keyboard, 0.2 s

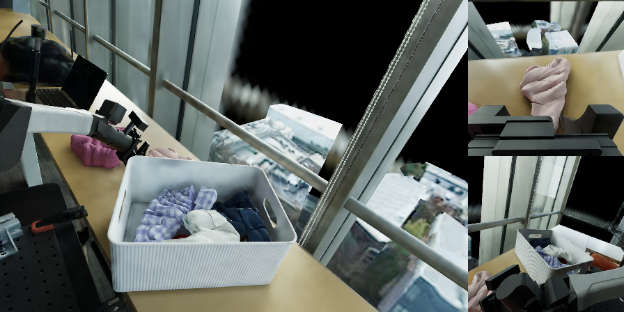R -216 525 746, 65 59 48, 60 -2 -80, 62. Camera 537, 12 48 87, 97 -23 0

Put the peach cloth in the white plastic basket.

> x41
